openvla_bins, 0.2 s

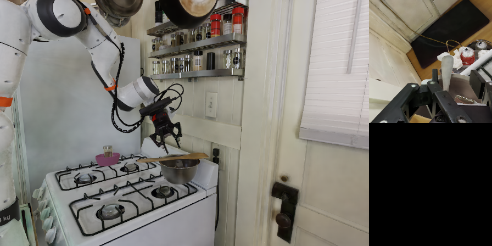R -47 99 813, 38 78 -50, -91 42 -3, 47. Camera 451, 2 -99 -17

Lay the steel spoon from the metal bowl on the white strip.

132 136 123 128 127 128 135
